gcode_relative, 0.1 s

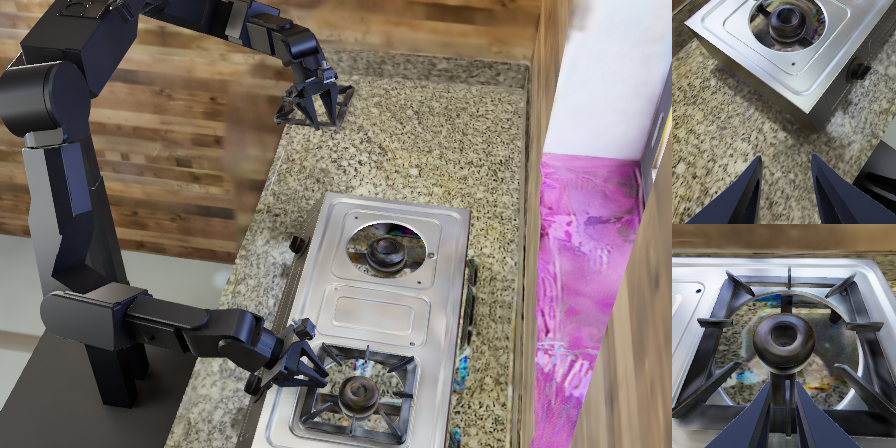R 522 -433 157, 83 3 -55, 3 -100 0, 18. L 420 149 257, 42 -49 -76, -77 -64 -2, 37. Camera 709 -1320 1361, -13 72 -68, 98 18 0

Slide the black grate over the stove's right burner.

T1 G91 G1 X-7.0 Y0.5 Z7.8 A0.1 B-0.2 C0.1 S34.7
T2 G91 G1 X0.0 Y0.0 Z0.0 A0.0 B0.0 C0.0 S37.4
